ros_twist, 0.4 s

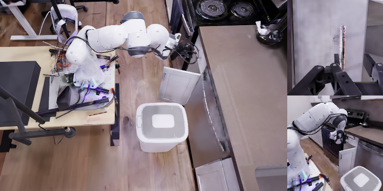R 743 149 -126, 88 -20 -43, -44 -4 -90, 45. Camera 279 -743 989, 5 45 -89, 100 -7 2

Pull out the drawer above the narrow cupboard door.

twist: {linear: {x: 0.043, y: 0.004, z: 0.004}, angular: {x: 0.04, y: -0.01, z: -0.02}}
gripper: {position: 0.044}
